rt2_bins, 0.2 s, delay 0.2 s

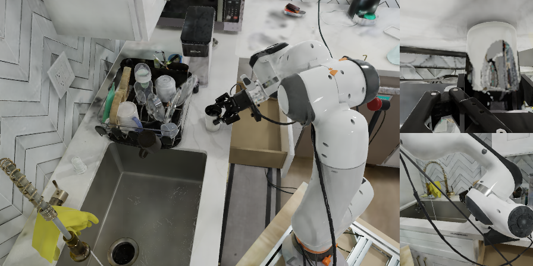R 540 -129 64, 47 76 -44, -85 53 0, 68. Camera 13 501 931, 44 -47 -76, -73 -69 0

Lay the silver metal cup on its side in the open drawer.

0 128 128 128 128 128 128 176
